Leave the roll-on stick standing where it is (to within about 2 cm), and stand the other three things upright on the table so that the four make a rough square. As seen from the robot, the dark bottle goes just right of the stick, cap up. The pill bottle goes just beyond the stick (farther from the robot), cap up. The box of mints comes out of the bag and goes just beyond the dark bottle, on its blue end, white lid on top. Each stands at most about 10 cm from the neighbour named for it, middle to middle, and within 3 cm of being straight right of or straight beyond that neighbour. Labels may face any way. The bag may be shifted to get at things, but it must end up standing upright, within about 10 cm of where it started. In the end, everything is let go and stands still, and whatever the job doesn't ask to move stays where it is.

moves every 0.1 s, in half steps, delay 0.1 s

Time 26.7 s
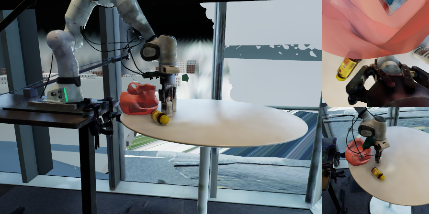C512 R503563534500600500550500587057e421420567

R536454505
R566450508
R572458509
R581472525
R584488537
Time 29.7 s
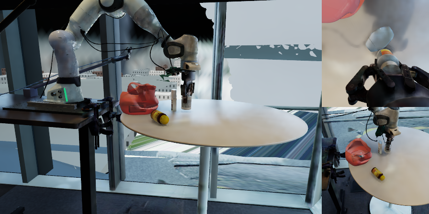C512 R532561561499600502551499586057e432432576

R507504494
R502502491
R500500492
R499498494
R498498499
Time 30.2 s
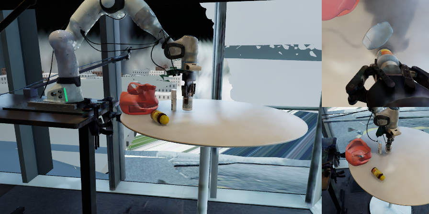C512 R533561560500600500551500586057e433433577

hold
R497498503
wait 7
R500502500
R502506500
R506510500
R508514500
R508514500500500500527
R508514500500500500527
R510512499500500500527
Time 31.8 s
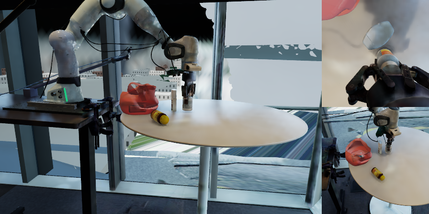C512 R533562560500600500551500586064e433434577

R510510499500500500519
R510510499500500500509
R508510500
R508510500
R506506500
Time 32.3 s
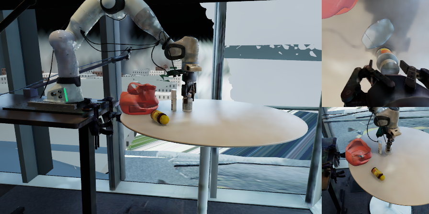C512 R534563560500600500551500586083e434434577

R504502501
hold
hold
R496498501
R496478501
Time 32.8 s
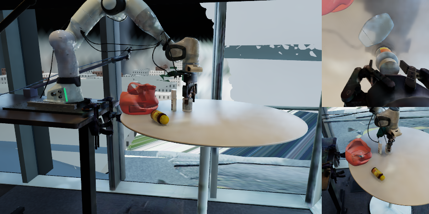C512 R535563560500600499551500586083e434435577

R494456501
R494424501
R490396501
R479392491503504505500
R470398479506510507500
R453428454511516512500
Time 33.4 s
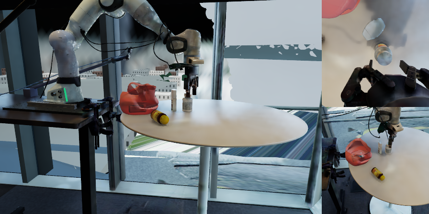C512 R536550559500600500552500585083e431431576

R442456434514520513500
R439478431516522513500
R439490429517522512500
R437494431519522512500
R436492434520520514500
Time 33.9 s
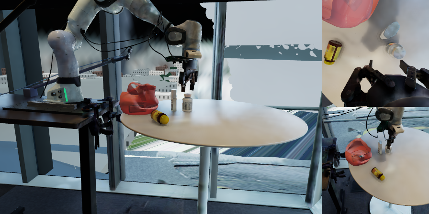C512 R527546545493600506564499577083e428427570

R452490456517514508500
R454490456517512508505
R455490454518512508505
R448492443519514510500
R462492454516510506500
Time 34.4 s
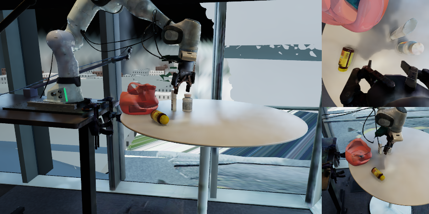C512 R518546533488598514573499568088e427428564

R461498450516512504500
R460502448518512506500
R454506439518514508500
R467506453516510504500
R468508448516512504500
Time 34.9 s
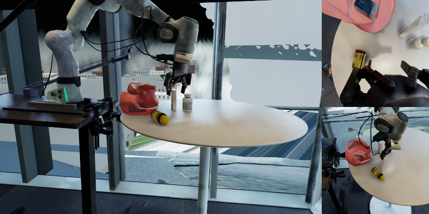C512 R510546520485596522580499560088e426429558

R466510447518514506500
R460510438520516507500
R471508452516512504500
R470510448517512504500
R470512448518514506500
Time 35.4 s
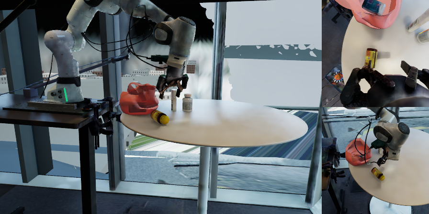C512 R502548509482594529586500551088e426432551

R468512446518514508500
R477510456516512504500
R481516464515512502500
R486520477515512502500
R487522483513510503500
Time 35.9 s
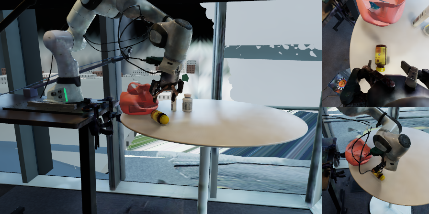C512 R496551500481591537590501543088e426437544

R490520486513510503500
R497518495511506501500
R501516504508506500500
R504514509506504499500
R505514513506502499500
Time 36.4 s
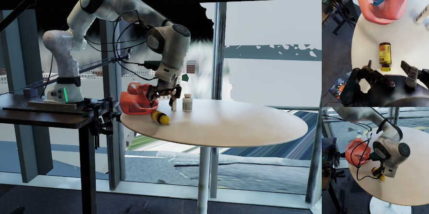C512 R494555498480589541591502540088e427441541

R505514513
R505514513
R507510513
R509506510
R511502510
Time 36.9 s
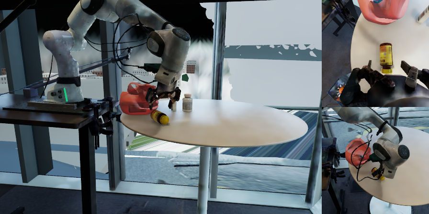C512 R493558499479588542591502540088e427442541

R510500508503502495500
R510498508503502495500
R510498508503502495500
R508500506
R505500503
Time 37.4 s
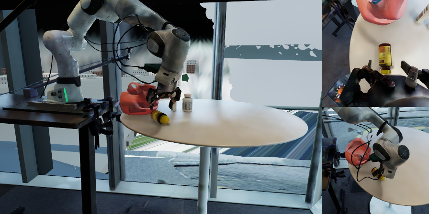C512 R494557500481588543592501539088e427443541

hold
hold
hold
hold
hold
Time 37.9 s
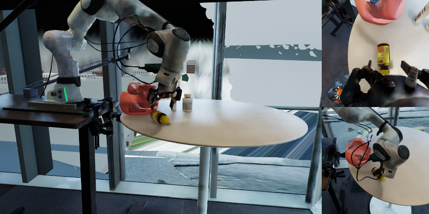C512 R495557500481588543592500539088e427443541

hold
hold
hold
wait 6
R498516507
R495532514
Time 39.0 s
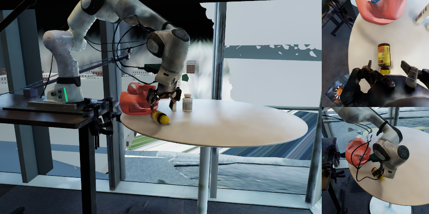C512 R494558500481588543592500540088e428443542

R491552523
R490568527
R490570527
R492564525
R498542517
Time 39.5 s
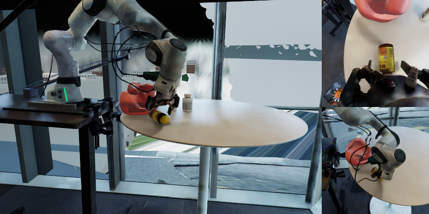C512 R492568504481588543592501540088e429444542

R502520510
R505502505
R507494502
R507494502501498498460
R507494502501498498460
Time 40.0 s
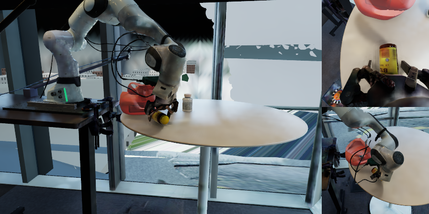C512 R491571505481588543592501540084e430445543

R507492502502500500460
R507492502502500500460
R507492502502500500460
R507492502502500500460
R504494501502500500460
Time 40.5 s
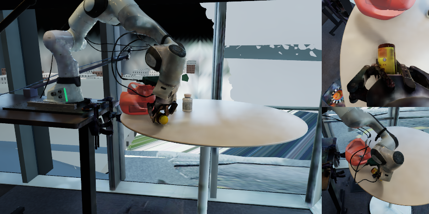C512 R492571505481588543592500540050e430445543

R504494499500500500460
R501494498500500500460
R498496499
R496496499
R496498499
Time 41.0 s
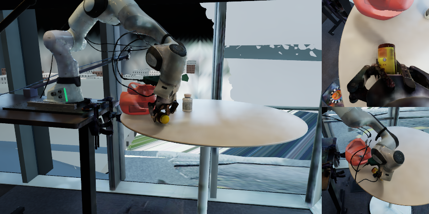C512 R493571505482588543592499540049e429445542

R496498499
R496478501502498500490
R496460501503494497490
R496426501509486485490
R496400501514476474490
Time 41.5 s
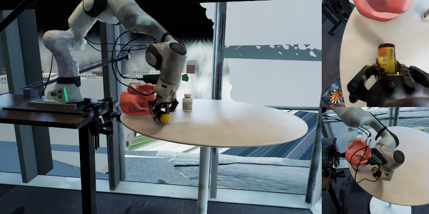C512 R493567505482588544591497542049e428443542

R494418501520438456490
R489446505522404441490
R485480508522380433490
R485502512521368429490
R488512511521362427490
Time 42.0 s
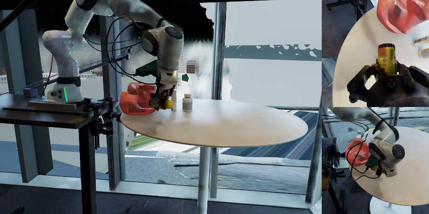C512 R493555504487587548549464579049e422437539

R492514508518360423490
R502510516515396438490
R509506527511432454490
R516502539511456460490
R520500548513464462490
